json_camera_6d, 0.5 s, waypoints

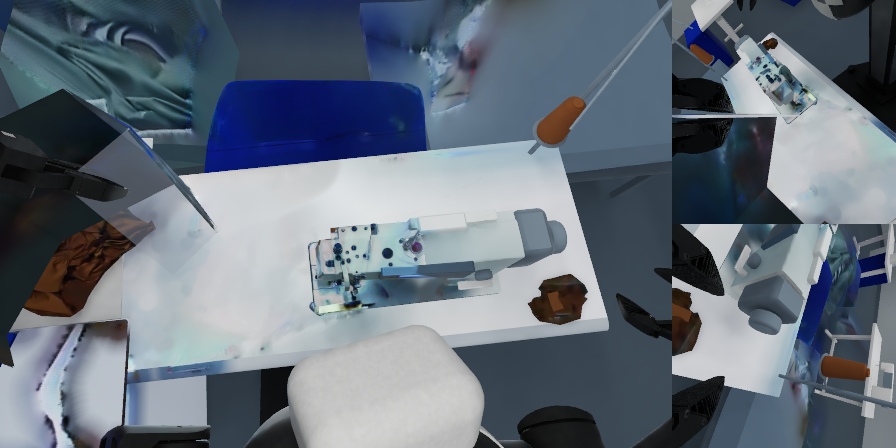R 588 111 850, -40 -51 76, 86 -49 12, 92. L -318 -50 628, 52 17 83, -72 -43 54, 4. Camera 1091, 0 -30 -95
{"right": {"position": [0.588, 0.111, 0.850], "rotation": [-0.313, -0.705, -0.636, 0.861, -0.493, 0.122], "gripper": 0.092}, "left": {"position": [-0.318, -0.050, 0.628], "rotation": [-0.454, 0.885, 0.100, -0.721, -0.431, 0.542], "gripper": 0.004}}

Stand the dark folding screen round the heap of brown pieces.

{"right": {"position": [0.588, 0.111, 0.850], "rotation": [-0.313, -0.705, -0.636, 0.861, -0.493, 0.122], "gripper": 0.092}, "left": {"position": [-0.323, -0.048, 0.622], "rotation": [-0.497, 0.858, 0.129, -0.708, -0.487, 0.512], "gripper": 0.000}}
